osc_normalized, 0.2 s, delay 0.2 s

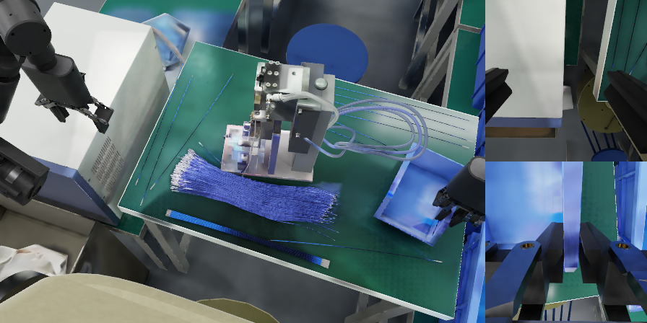R 459 -348 85, -1 -1 -100, -23 -97 2, 11. L 398 420 136, -3 -2 -100, 3 -100 2, 78. Camera 69 -40 938, 40 13 -91, 32 -95 0

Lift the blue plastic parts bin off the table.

[0.000, 0.003, 0.042, 0.000, 0.000, 0.000, 1.00, 0.000, 0.000, 0.000, 0.000, 0.000, 0.000, -1.00]
